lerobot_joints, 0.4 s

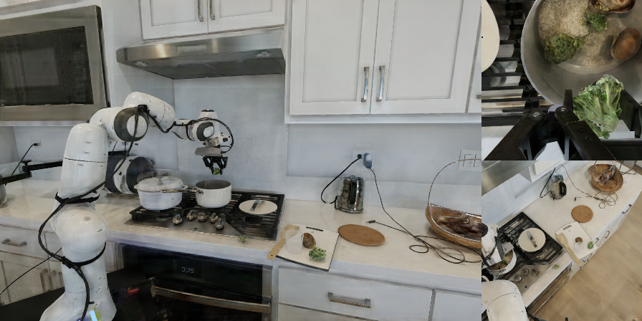R joints 16 13 10 -96 2 125 -17, 626 305 225, 21 18 -96, -64 77 1, 44. Camera 54 -817 515, 54 83 -18, 84 -55 -1
{"j1.pos": 15.7, "j2.pos": 12.6, "j3.pos": 10.0, "j4.pos": -96.2, "j5.pos": 2.1, "j6.pos": 124.6, "j7.pos": -16.7, "grip.pos": 51}

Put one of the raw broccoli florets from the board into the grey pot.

{"j1.pos": 16.7, "j2.pos": 12.8, "j3.pos": 10.8, "j4.pos": -96.1, "j5.pos": 1.9, "j6.pos": 124.4, "j7.pos": -16.8, "grip.pos": 5}
